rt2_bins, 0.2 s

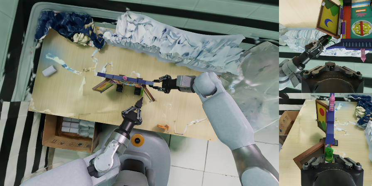R 577 -30 211, -3 70 -71, 100 6 1, 23. L 488 11 351, 83 -30 -48, 28 95 -11, 0. Camera 473 15 987, 6 2 -100, 15 -99 -1

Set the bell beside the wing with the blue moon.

0 128 130 128 128 128 128 255 128 128 128 128 128 128 255
